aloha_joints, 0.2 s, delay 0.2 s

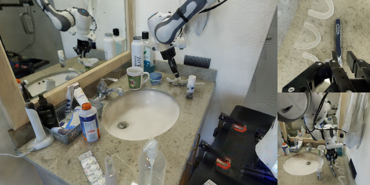R joints -43 42 26 -98 -42 113 -30, 528 -283 69, -36 -24 -90, -55 83 -1, 24. Camera 97 570 502, 55 -66 -51, -77 -64 -1
[-0.757, 0.726, 0.458, -1.714, -0.738, 1.981, -0.530, 0.28]

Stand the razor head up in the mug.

[-0.763, 0.744, 0.455, -1.720, -0.746, 2.003, -0.525, 0.28]
